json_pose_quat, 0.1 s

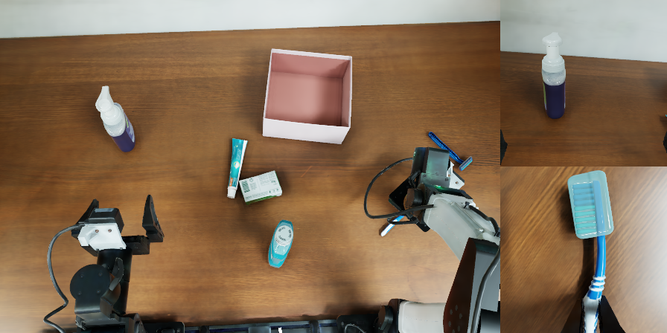R 260 -355 17, 23 -30 -92, -78 -62 1, 9. L 242 246 175, 99 -1 -14, 0 -100 9, 98. Camera 20 25 910, 36 -2 -93, -4 -100 0
{"right": {"position": [0.260, -0.355, 0.017], "rotation": [0.088, 0.883, -0.427, 0.174], "gripper": 0.009}, "left": {"position": [0.242, 0.246, 0.175], "rotation": [0.036, 0.754, 0.031, 0.655], "gripper": 0.098}}

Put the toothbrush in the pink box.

{"right": {"position": [0.255, -0.347, 0.028], "rotation": [0.078, 0.889, -0.423, 0.156], "gripper": 0.000}}
